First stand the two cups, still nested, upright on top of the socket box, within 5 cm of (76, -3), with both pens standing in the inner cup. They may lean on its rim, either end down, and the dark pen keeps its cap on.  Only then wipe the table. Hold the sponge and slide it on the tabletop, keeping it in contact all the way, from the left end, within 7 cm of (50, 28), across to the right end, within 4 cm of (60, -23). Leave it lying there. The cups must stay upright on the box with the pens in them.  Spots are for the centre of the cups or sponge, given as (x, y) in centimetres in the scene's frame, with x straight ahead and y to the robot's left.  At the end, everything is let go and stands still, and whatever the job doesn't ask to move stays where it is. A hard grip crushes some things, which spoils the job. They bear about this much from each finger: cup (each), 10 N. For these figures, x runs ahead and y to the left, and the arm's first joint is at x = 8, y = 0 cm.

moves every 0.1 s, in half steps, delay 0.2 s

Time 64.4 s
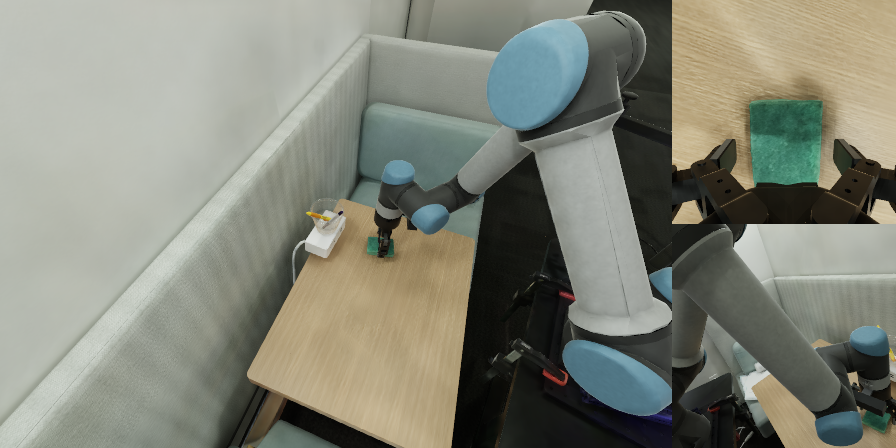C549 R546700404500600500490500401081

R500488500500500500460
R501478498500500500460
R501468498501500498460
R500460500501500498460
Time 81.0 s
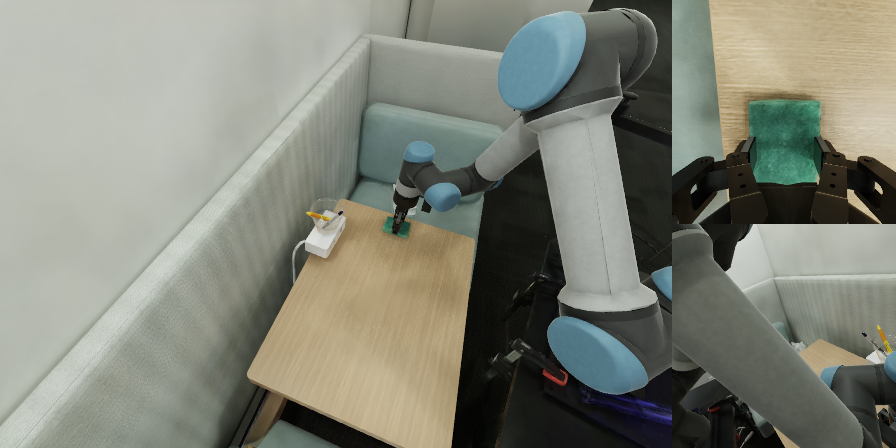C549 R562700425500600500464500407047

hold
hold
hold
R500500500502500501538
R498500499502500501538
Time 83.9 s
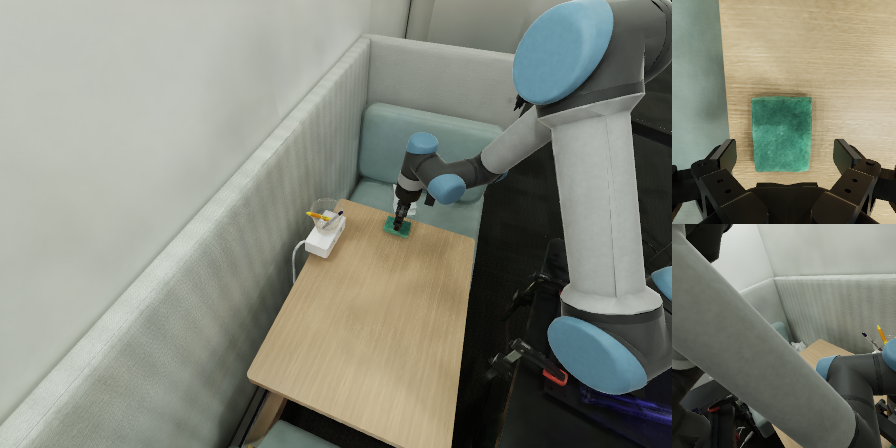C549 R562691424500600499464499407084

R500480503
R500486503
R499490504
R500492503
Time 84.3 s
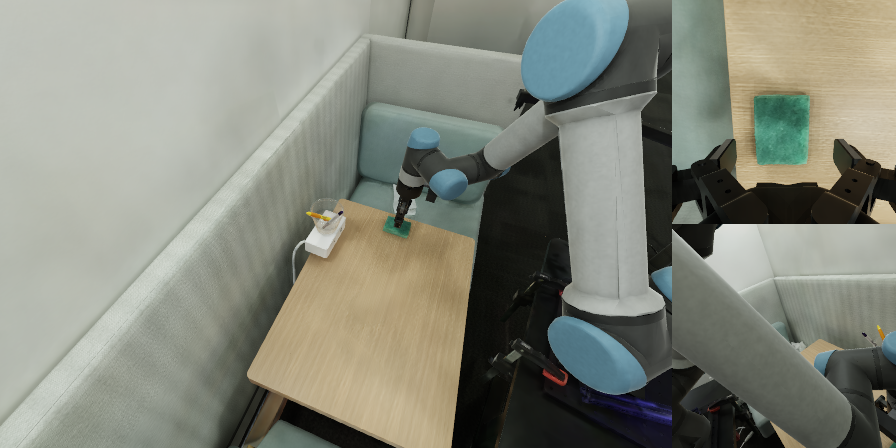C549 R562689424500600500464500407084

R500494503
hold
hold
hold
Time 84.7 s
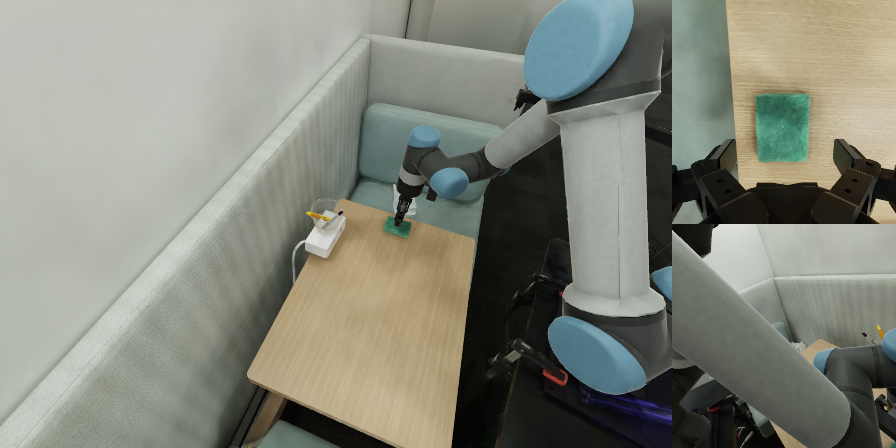C549 R562687425500600500464500407084

hold
hold
hold
hold
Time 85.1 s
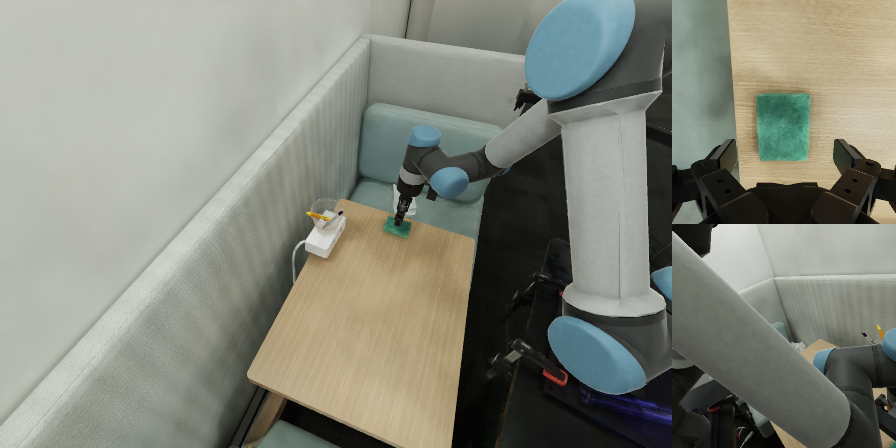C549 R562687425500600500464500407084

hold
hold
hold
hold
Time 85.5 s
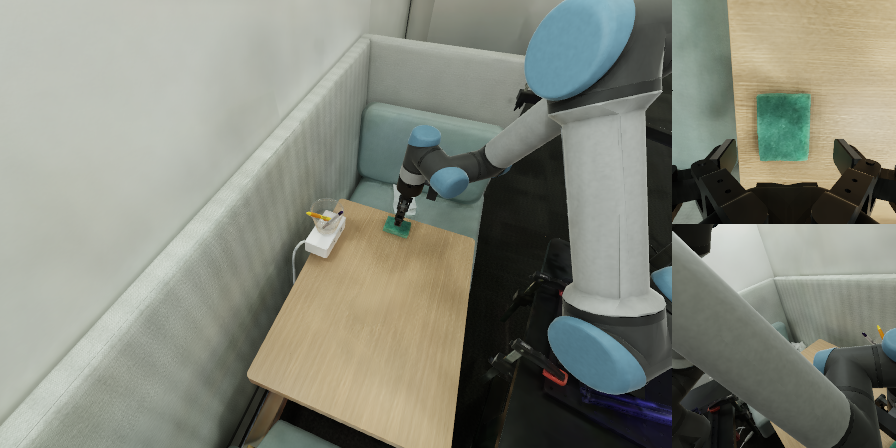C549 R562687425500600500464500407084

hold
hold
hold
hold
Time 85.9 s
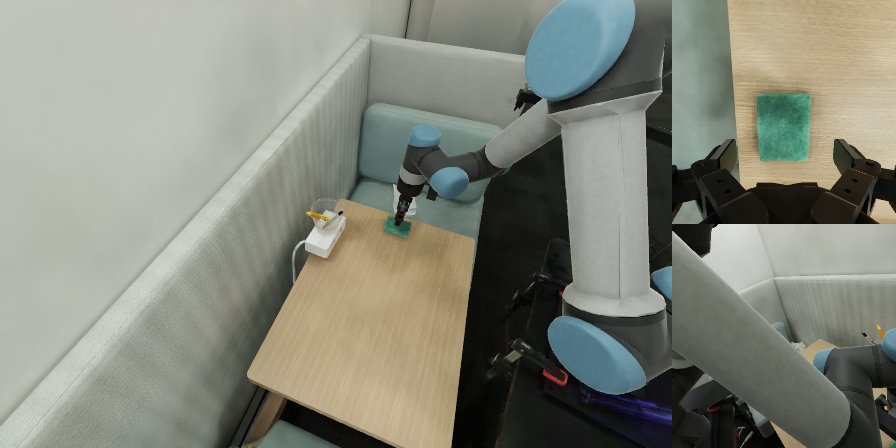C549 R562687425500600500464500407084

done
